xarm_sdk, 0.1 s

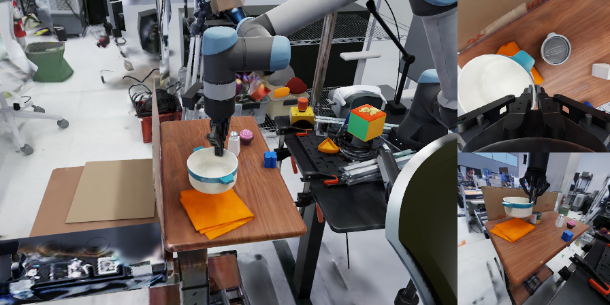R 675 147 138, 0 0 -100, -41 -91 0, 5. Camera 758 949 675, -11 -82 -56, -99 12 2
arm.set_servo_cartesian([674.6, 146.9, 138.0, -179.8, 0.2, -24.0])
arm.set_gripper_position(50)

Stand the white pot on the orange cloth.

arm.set_servo_cartesian([671.4, 171.3, 97.5, -179.7, -0.2, -19.7])
arm.set_gripper_position(2)
